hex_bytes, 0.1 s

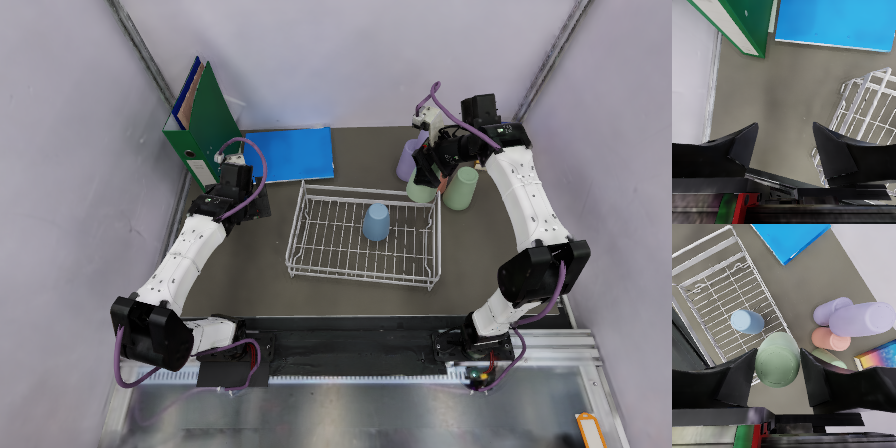R 191 682 536, -58 70 41, 58 1 82, 67. L -272 763 480, -21 73 65, 97 6 24, 86. Camera 944, -3 87 49, 100 4 0

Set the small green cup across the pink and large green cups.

80187F7EB7D77F882B886800800800800800800000
